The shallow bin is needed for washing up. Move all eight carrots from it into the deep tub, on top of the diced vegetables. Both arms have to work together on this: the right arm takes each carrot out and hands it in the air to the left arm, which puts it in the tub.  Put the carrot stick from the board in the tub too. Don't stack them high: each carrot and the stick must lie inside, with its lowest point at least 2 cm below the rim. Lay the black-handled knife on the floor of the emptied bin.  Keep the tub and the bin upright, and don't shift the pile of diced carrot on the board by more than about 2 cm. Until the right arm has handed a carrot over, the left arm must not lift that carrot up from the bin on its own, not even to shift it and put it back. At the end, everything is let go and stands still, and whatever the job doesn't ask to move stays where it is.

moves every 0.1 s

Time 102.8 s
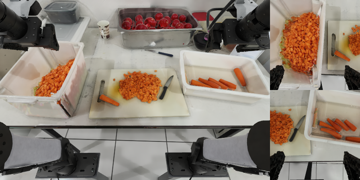C553 R568562339502588547600499499094 L429562339498588548600501503094

R506506502499497500460 L505507500499496499460
R512511505498495499460 L510514500499492499460
R519520509497491499476 L517524500498486498470
R522524514497486499495 L519526499499481499489
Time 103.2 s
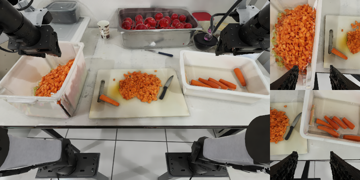C553 R572565338502590544600498499053 L433569339500591542600498505050

R524526516497483498500 L518524499501476500494
R524526518498481498500 L516523500502473500500
R523525518499479498500 L514523502503471500500
R523525518499479498500 L513524502503470500500
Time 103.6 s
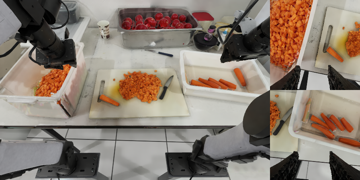C553 R582575342499593538599497511051 L443580338494593536598498521045

R523525517499479498500 L513525503503469500500
R523526517498480499500 L514526503503469500500
R523527516498480499500 L514529504501469500500
R524527516498480499500 L515533504500470500500
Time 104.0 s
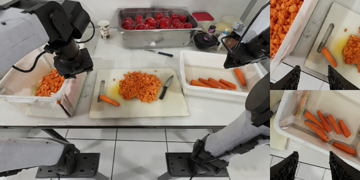C553 R592586346494595531596497529051 L452591337487594531589498546045

R525524517499480499500 L515534504499470500500
R525522517499481498500 L516533503500471500500
R526520518500481498500 L516533502500471501500
R526520517500481498500 L517534501499472501500
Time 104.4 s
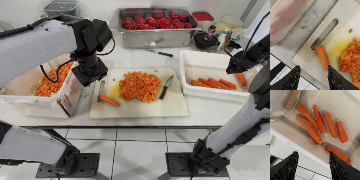C553 R600595349491596525591498542051 L459601338483595524578498563045

R527521516499481498500 L517534501499472501500
R528522516498482498500 L517534500499473501500
R528523515498482498500 L517535499498473501500
R528524513497482498500 L517535498498473501500
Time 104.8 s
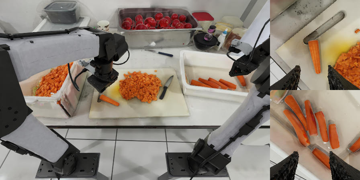C553 R610605355488597521582498558051 L468614339479597516559500581045

R529525510496483498500 L509524497498480502500
R530525510495483497500 L503512497499487502500
R527524507494484498500 L498503496500492501500
R521522503493485499500 L496500495499495502500
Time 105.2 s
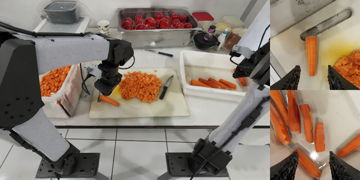C553 R621613361490598518572495569051 L470618339478597513548499588045

R515519498493487500500 L496500495499497502500
R506512493493491501500 L495500494498498503500
R503510491493492502500 L495500494498499503500
R503509492493493502500 L495501494498499503500
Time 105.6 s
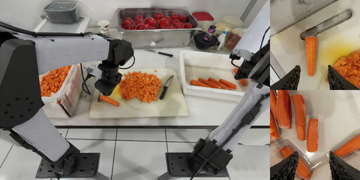C553 R626617363491598515566494575051 L470618339478597513546498589045

R504510493493494503500 L495500494498500503500
R503512491493495503500 L495500495497500503500
R501512490492495504500 L495500495498500503500
R500510490493496504500 L496500497
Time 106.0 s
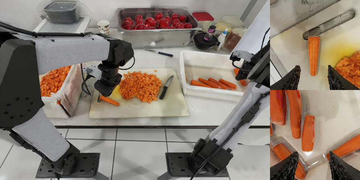C553 R629619364492599513562495578050 L470618338477597512546500589045

R500509491493496503500 L497500499
R499510490493496504500 L498500500
R498508489493497504500
R496506489494498504500
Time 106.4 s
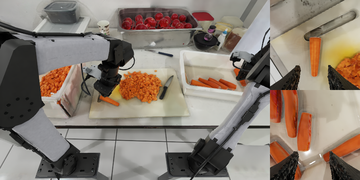C553 R630621365492599512560495580050 L469618338475596511546501589045

R494505488494498504500
R494504488494498504500
R494504488494499504500
R493504489494499504500
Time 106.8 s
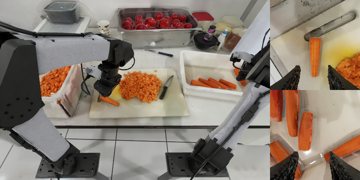C553 R630621364491599511560496580050 L469618338475596511546501589045

R494504490495499504500
R495504492496500503500
R497502495497500502500
R499500497
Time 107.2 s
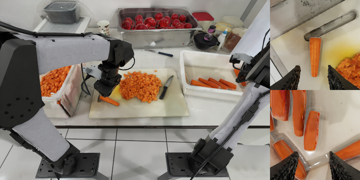C553 R629622362489599507559501581050 L469618338475596511546501589045

hold
hold
hold
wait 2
R499504496501506500500 L502509500
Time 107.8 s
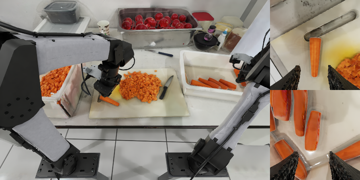C553 R629622361488599506559502581050 L469618338475596511546501589045

R497507491501511500500 L505518499
R498506492501511499500 L504517499
R504491502505508496500 L505511503
R509490511508505493500 L505516508504500497500
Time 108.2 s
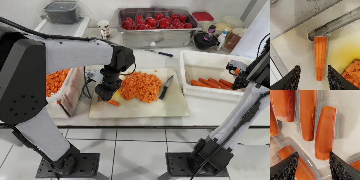C553 R627630357483599501564510576050 L469623335473596508546505589045

R507498510508503493500 L505524508504500497500
R505501508507503494500 L504523507503500497500
R505503508507503495500 L505521509503500497500
R506501510507502495500 L507516511505500496500
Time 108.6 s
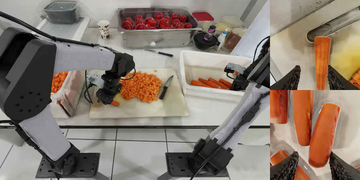C553 R627635356485599502565509575050 L469630335473596508546506589045

R506497510507502495500 L506512510504500497500
R505497509506502495500 L505513508504500497500
R504499508506502496500 L505512509504500497500
R503499507505502496500 L504513507503500497500
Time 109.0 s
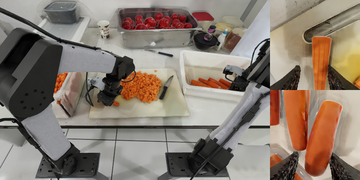C553 R627637357486599503565507575050 L469633335473596508546505589045

R503496507505502496500 L504510508503500498500
R503499507505502496500 L504506507503500497500
R503502507505502497500 L503503507503500497500
R503505507505502497500 L503502506503500498500
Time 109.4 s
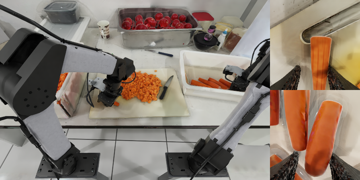C553 R627637357486599504565506576050 L469635335473596508546505589045

R503507507504502497500 L503502506503500498500
R503507507504502497500 L503502507503500498500
R503507507504502498500 L503502506503500498500
R502507506504502498500 L503502506503500498500
R502507506504502498500 L503502505503500498500
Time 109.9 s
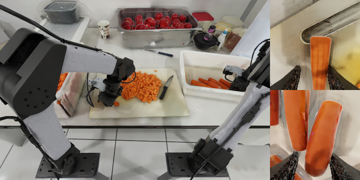C553 R627638357487599504565505576050 L469635336473596509546505589044

R502507506503502498500 L503502505502500498500
R502507506503502498500 L503502505502500498500
R502507506503502498500 L503502504502500498500
R502507506503502498500 L503502504503500498500
R502507506503502498500 L503502504503500498500
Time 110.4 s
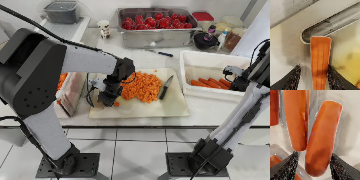C553 R627638357487599505565505576050 L469635336473596509546505589044

R502507506503502498500 L503502504502500498500
R502506506503502498500 L503502504
R502506506503502499500 L503502505
R502506506503502499500 L503502504
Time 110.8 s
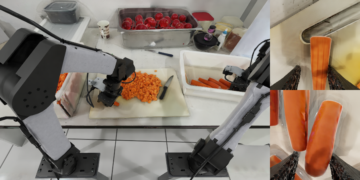C553 R627638357488599505566504575050 L469635336474596509546504589044

R502506506503502499500 L503502504
R502502506502502499500 L503502504
R502499506502502499500 L503502504
R502499506503502499460 L503502504502500498460
R503499507503502498460 L503502504502500498460
R502499506502501499467 L501501500500500499477
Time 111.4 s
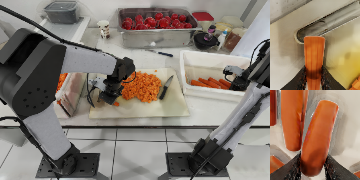C553 R627638357488599506566504575034 L470635337475596512546501589023

R502499505502501499467 L501501499500500500477
R502499505502501499467 L500501499500500500477
R502485505 L500486499
R502471505 L500472499
R499449505 L493450501500504501490
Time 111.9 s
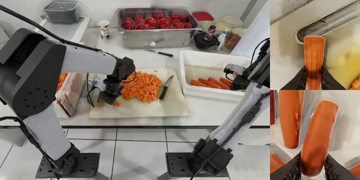C553 R629634359490599508566501575034 L470634337475596511546502589023

R494432501501502501490 L487429503500508502490
R482441495499504504490 L480423504501512503490
R472455490497506507490 L472429501500514506490
R463467486496507509490 L467440496498516509490
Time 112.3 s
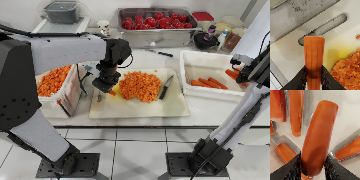C553 R628623359489599507570503572034 L467616341476596517553498585023

R468469492498505507490 L472456494497514509490
R466468496501505506490 L474454496498514508490
R464469497502506507490 L473449498500515508490
R460471496502507508490 L471442501501516507490
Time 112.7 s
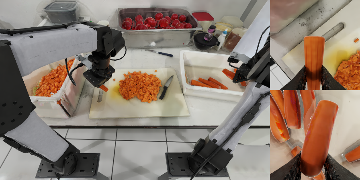C553 R623620358486599505573507568034 L462609341473595516562504579023

R466473498502506507490 L475449499502513506490
R466474498502506507490 L474449497501514507490
R464475498502507507490 L473449496500515508490
R461475496502507508490 L470444498501516508490
